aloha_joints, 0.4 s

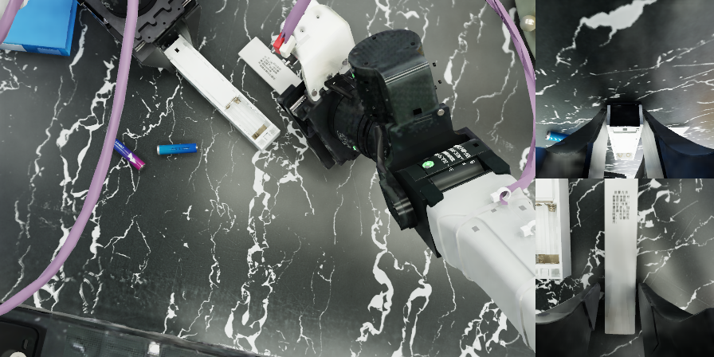R joints 36 106 55 3 -16 -15, 326 -22 19, 36 59 -72, 85 -53 -1, 38. L joints -17 124 91 -59 6 -73, 359 143 15, -5 -11 -99, 85 -53 1, 28. Camera 143 -9 767, 13 3 -99, 22 -98 0
[-0.292, 2.166, 1.592, -1.028, 0.112, -1.281, 0.31, 0.631, 1.845, 0.953, 0.046, -0.274, -0.256, 0.41]

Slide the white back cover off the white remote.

[-0.292, 2.196, 1.573, -1.016, 0.077, -1.282, 0.26, 0.630, 1.836, 0.974, 0.021, -0.276, -0.268, 0.42]
